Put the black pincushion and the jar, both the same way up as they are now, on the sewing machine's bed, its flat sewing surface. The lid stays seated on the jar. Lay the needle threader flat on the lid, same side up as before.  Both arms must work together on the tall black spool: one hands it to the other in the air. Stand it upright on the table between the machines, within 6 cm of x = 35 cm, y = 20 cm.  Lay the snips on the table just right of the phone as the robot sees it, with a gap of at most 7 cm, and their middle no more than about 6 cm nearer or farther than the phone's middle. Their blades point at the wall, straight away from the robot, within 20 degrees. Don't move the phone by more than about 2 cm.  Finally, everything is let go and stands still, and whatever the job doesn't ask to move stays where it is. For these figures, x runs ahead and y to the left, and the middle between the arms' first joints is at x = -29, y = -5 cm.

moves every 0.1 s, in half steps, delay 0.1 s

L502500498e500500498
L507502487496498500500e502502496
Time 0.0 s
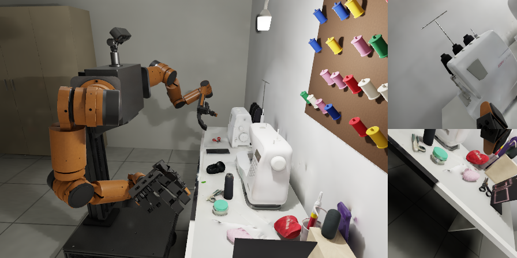C520 R487627418579561494509499600150e395620424 L541628676593536489489499401151e470612726

L511504474494498503500e503504492
L516504462492498503500e508504487
L520504451488496503500e508506481
L523506441487494506500e511508476
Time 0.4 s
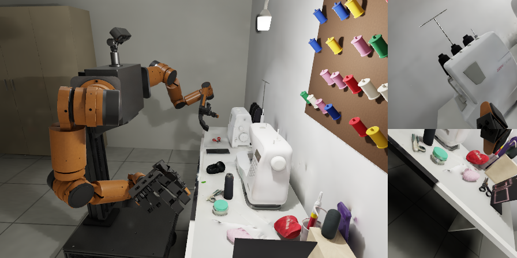C520 R487627418579561494509499600150e395620424 L544629670592537490491493401151e471613724

L526508428485494508500e513506474
L528508418485494510500e517506472
L527508408483494510500e518506468
L525506402483494510500e516506466
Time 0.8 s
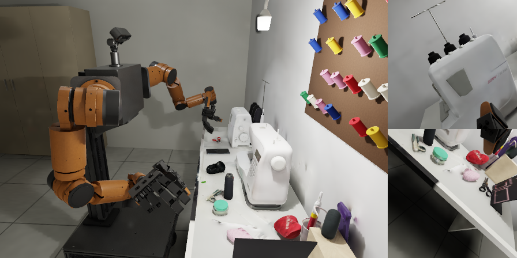C520 R487627418579561494509499600150e395620424 L550631654590542490498482402151e474614719

L521508393483494512500e520504461
L516508385486494514500e522502461
L510508382486494516500e521500459
L504508379488494516500e521498459
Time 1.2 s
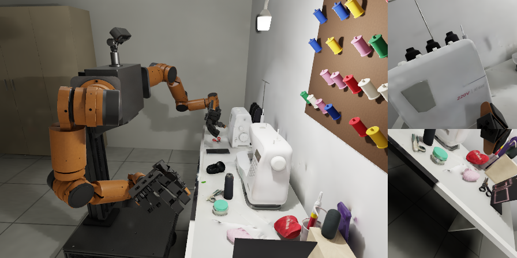C520 R487627418579561494509499600150e395620424 L554633630586550490506470405151e478615711

L497508373490496515500e523496459
L491506376492496513500e525492459
L481510377495496513500e523490461
L474512380497498512500e525488461
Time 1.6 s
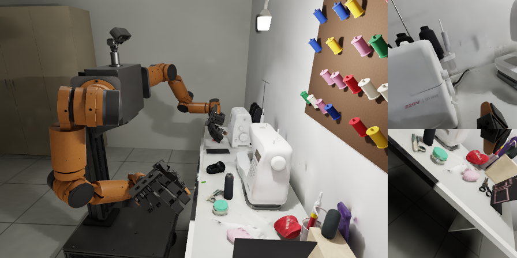C520 R487627418579561494509499600150e395620424 L554635604581558490514465407151e483613702

L466514385499498512500e525486461
L461514392501498510500e526484463
L458516400503498506500e526482465
L455518413504498503500e526480467
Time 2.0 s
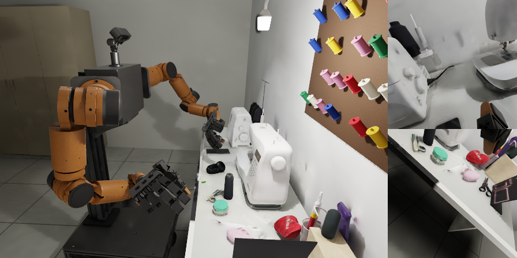C520 R487627418579561494509499600150e395620424 L547639580576565493520466408151e489610694

L454518423506498503500e526478469
L456518433508498501500e526476469
L461518444510498497500e525474473
L464518454509496493500e525474475
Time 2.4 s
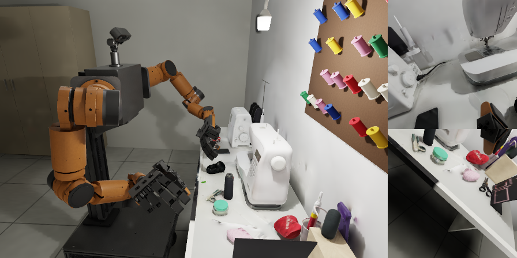C520 R487627418579561494509499600150e395620424 L538643564575567498523472407151e494605687

L469518463507498491500e523474477
L475516473507498491500e522474479
L479516480509498491500e520476479
L484512486507498489500e518476482
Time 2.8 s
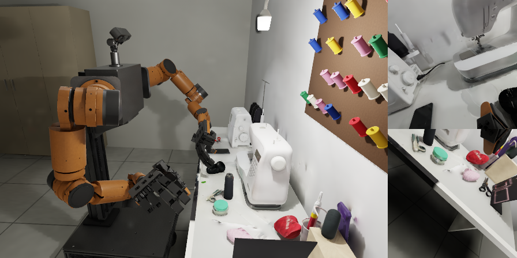C520 R487627418579561494509499600150e395620424 L532647557578562505524476406151e499600683

L491508489505498489500e516478486
L493508493505498491500e514480486
L498504496503498492500e513482488
L498502498503500492500e509486493
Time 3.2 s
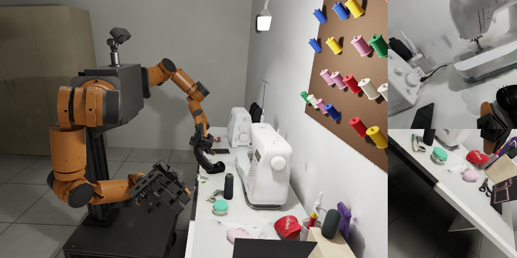C520 R487627418579561494509499600150e395620424 L531649556582556509525478406151e502595680

L498504498e507490493
Le503494496
Le502498498
hold
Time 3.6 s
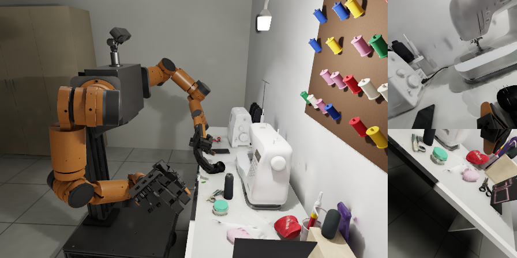C520 R487627418579561494509499600150e395620424 L531650556584554510524479405151e504593679

hold
hold
hold
L504510502500498498475
L510520503500498498475
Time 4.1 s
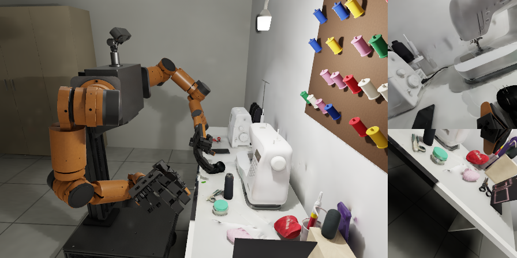C520 R487627418579561494509499600150e395620424 L531650556584553510524479405139e503594679

L511526505
L513526505
L511524505500498502500
L511524505500496502479
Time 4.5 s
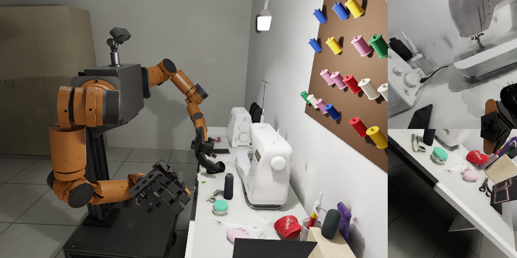C520 R487627418579561494509499600150e395620424 L534655556585552510525478406127e498600678

L510524503500498500479
L510526503
L511526505
L506516503
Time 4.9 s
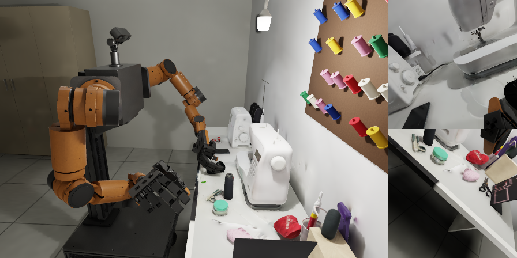C520 R487627418579561494509499600150e395620424 L536660557585552511526478406106e494604677

L504512502500498502500
L506516501
L506518501
L506518501
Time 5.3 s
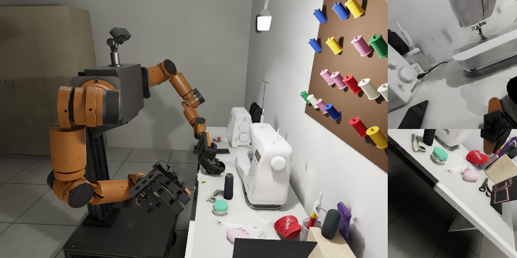C520 R487627418579561494509499600150e395620424 L538663557584553512526479406106e491606676

L504510500500498500483
L502504498500498500483
L500500496500500500487
L499500494500500500486
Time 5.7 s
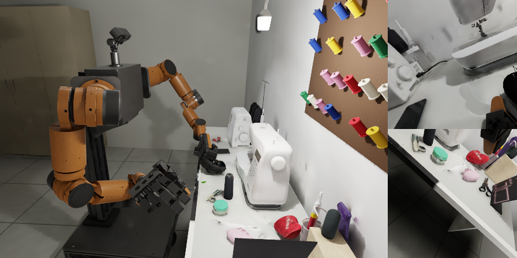C520 R487627418579561494509499600150e395620424 L538665557584553512527479406082e489608675

L501500494500500500486
L502500496500500500486
L502500496500500500485
L500500496500500500487
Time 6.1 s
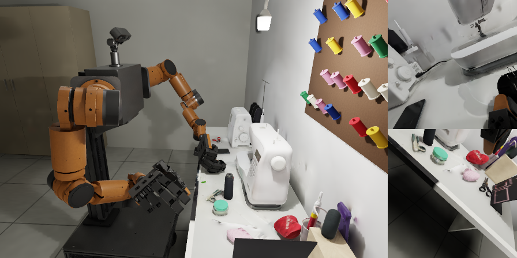C520 R487627418579561494509499600150e395620424 L539665556584553512527479406055e489608674

L499498494500500500493
L501500494500500500495
L502488498
L500476500
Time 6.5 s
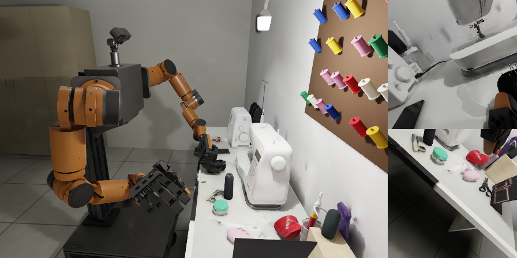C520 R487627418579561494509499600150e395620424 L539665555584553513527479406041e489607673

L502470500
L502472500
L502474500
L500472500
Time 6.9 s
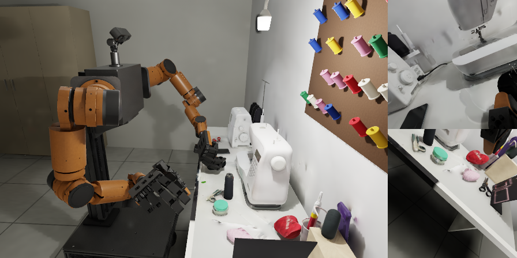C520 R487627418579561494509499600150e395620424 L538659555584553513527479406041e494603675

L500472500
L502486500
L502496500
hold
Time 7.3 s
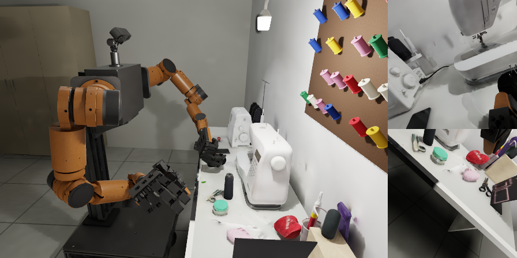C520 R487627418579561494509499600150e395620424 L539655555584553512527479406041e498600676

hold
L504496498e498502500
L515482492498502498500e498504496
L529466488494504497500e495506495
L543456491494504497500e493508493
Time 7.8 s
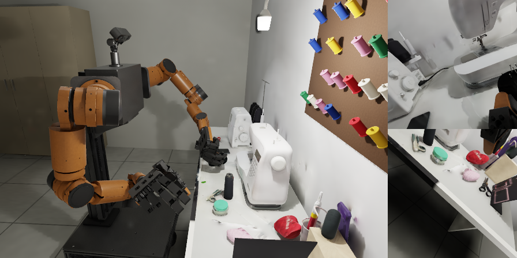C520 R487627418579561494509499600150e395620424 L541652554585552510526477406041e497601675

L556454497495502495500e493508489
L569454508497500492500e492508487
L573460521e492508487
L575468535502500496500e495508489
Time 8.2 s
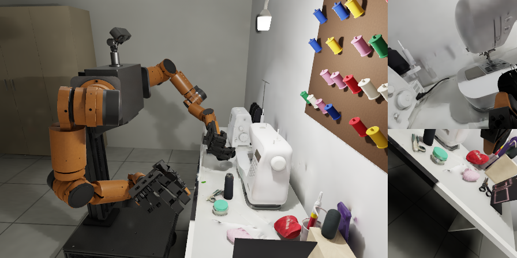C520 R487627418579561494509499600150e395620424 L553643554587549507523474406041e496602673

L572480544503498496500e495506489
L566490548506496499500e497506490
L554496548506496501500e499504492
L539498540e498504496
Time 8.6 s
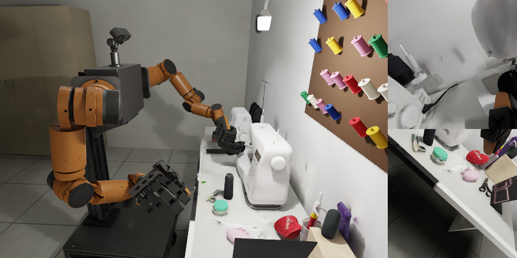C520 R487627418579561494509499600150e395620424 L568639564588547510523477406041e495604670

L523502525502498502500e498504498
L507502511e500500500
hold
hold
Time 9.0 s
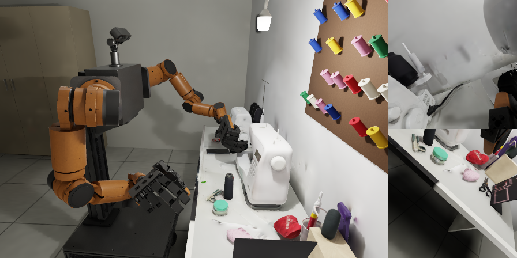C520 R487627418579561494509499600150e395620424 L572639568587547512524478406041e495604670

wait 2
L510506501
L520512502
L523512503
L519510504
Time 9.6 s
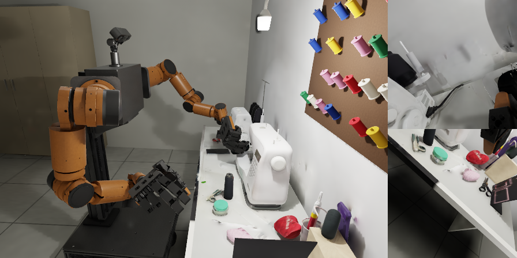C520 R487627418579561494509499600150e395620424 L575641569587547512524478405041e495603668

L514508502
L510506501
L508506501
L504506500
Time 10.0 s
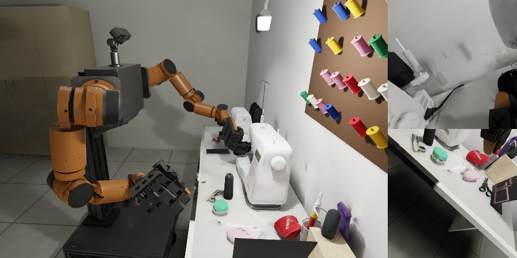C520 R487627418579561494509499600150e395620424 L578642569587547512524478405041e496602667

L502506500
L500504502500500500523
L498500504500500500523
L498498504500500500528
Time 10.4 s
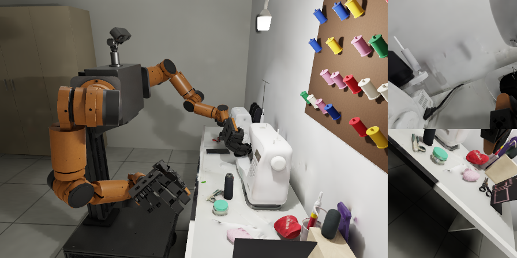C520 R487627418579561494509499600150e395620424 L578643570587547512524478406060e496602666

L499500506500500500521
L499500506500500500522
L499498506500500500515
L500498504500500500515
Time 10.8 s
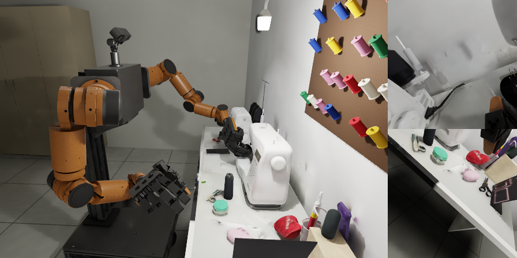C520 R487627418579561494509499600150e395620424 L578643571587547512524478406098e496602668

L500500504500500500510
L492490503
L486480500
L484480498
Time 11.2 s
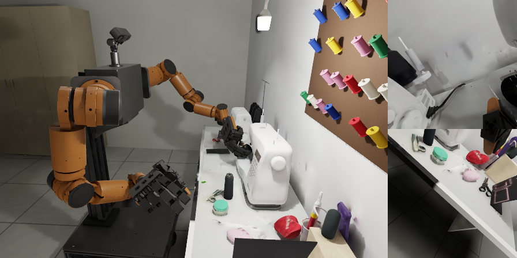C520 R487627418579561494509499600150e395620424 L577641571587548512525478406111e496603669

L484480498
L490486499
L486490498
L475492497
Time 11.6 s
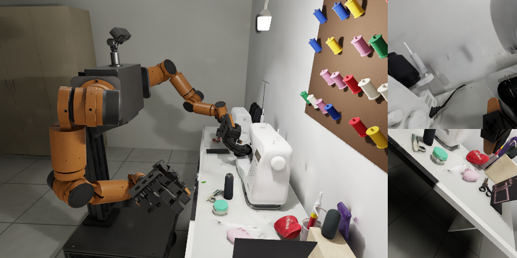C520 R487627418579561494509499600150e395620424 L574638571587547512525478406111e496604672

L473492495
L475494495
L475494497
L473492497
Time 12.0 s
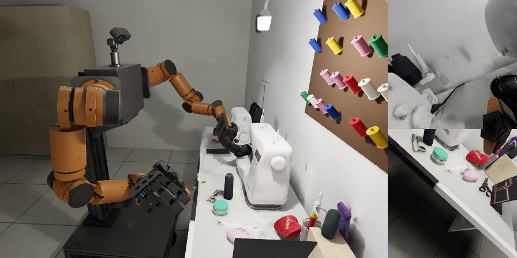C520 R487627418579561494509499600150e395620424 L568636570587547512525478406111e494605674

L477494497
L477492497
L477492497
L479492496
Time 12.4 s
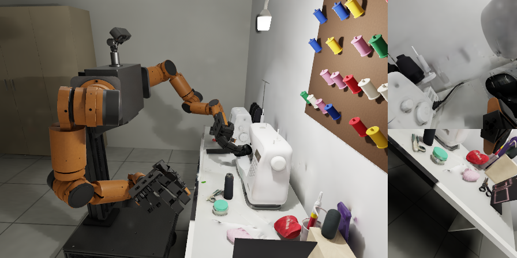C520 R487627418579561494509499600150e395620424 L563634569587548512525478406111e493607676

L481492496
L484494498
L486494498
L488494497
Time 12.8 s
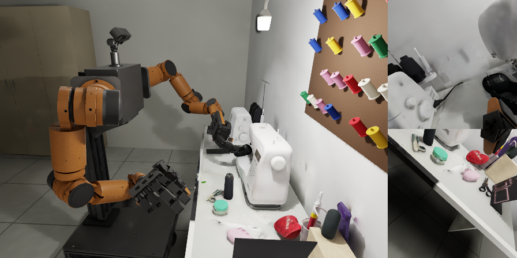C520 R487627418579561494509499600150e395620424 L559633568587547512525478406111e492608677

L488496497
L488496499
L490496499
L494498499
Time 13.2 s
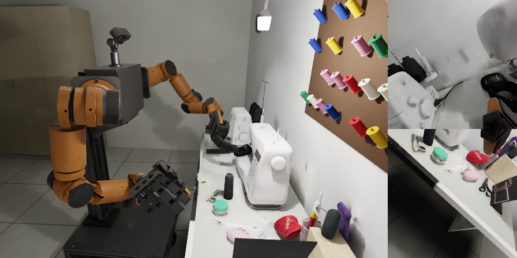C520 R487627418579561494509499600150e395620424 L556632568587547512525478406111e492608678

L488492497
L479486496
L479486496
L486490498
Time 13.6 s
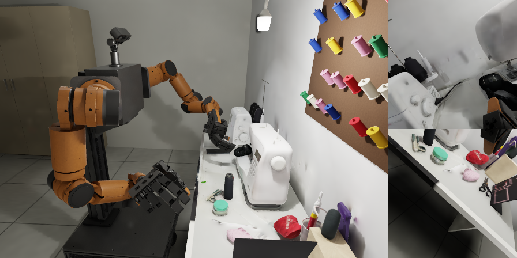C520 R487627418579561494509499600150e395620424 L553630567587548512525478406111e492608678

L496496498
hold
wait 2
R513498505500494500500e505500489
R547490521500476498500e518496464
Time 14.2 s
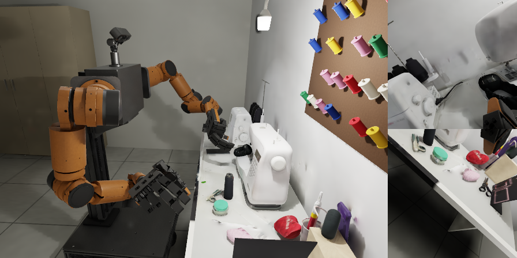C520 R488627419579561494508499600150e395620423 L552629567587547512524478406111e491608678

R580484545500456498500e532488432
R591486572500440500500e544478410
R582496593499430506500e548468400
R557512602498430514500e547458402
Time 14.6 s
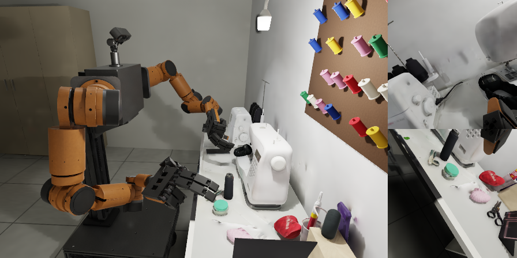C520 R504625431575562524471498596150e402617409 L552629567587547512524478406111e491608678

R525526594496440519500e542456416
R503532572494454517500e535460435
R495524543497472512500e522472461
R498508514498488504500e508488483
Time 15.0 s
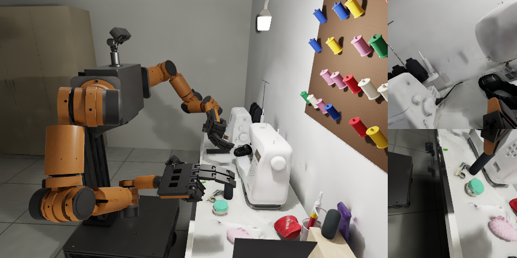C520 R509631449552570549436493577150e410609393 L552629567587547512524478406111e491608678

hold
hold
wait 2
R505502509500498500500e506502501
R520502536498488502500e526500501
